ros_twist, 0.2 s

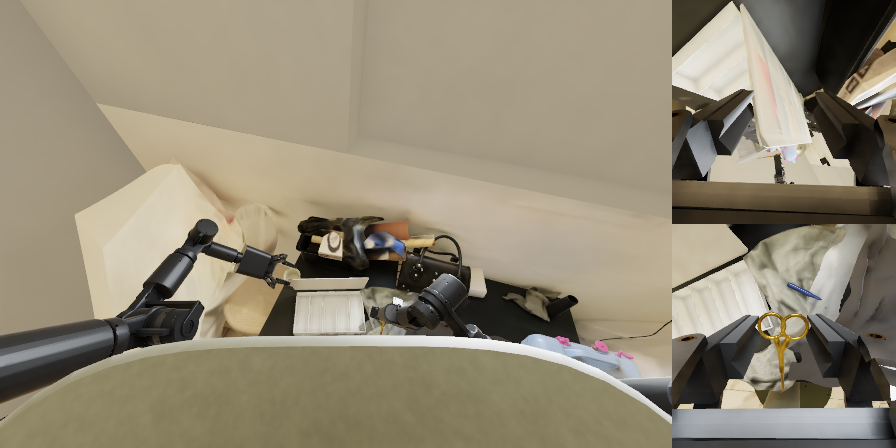R 386 -165 211, 31 2 -95, -30 -95 -12, 42. L 558 174 196, 6 -74 -67, 83 -34 45, 54. Base. Camera 118 1 982, 66 0 -75, 0 -100 0

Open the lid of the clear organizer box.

right_twist: {linear: {x: 0.000, y: 0.000, z: 0.000}, angular: {x: 0.00, y: 0.00, z: 0.00}}
right_gripper: {position: 0.000}
left_twist: {linear: {x: 0.015, y: 0.004, z: -0.003}, angular: {x: 0.00, y: 0.07, z: 0.04}}
left_gripper: {position: 0.055}
cmd_vel: {linear: {x: 0.000, y: 0.000}, angular: {z: 0.00}}
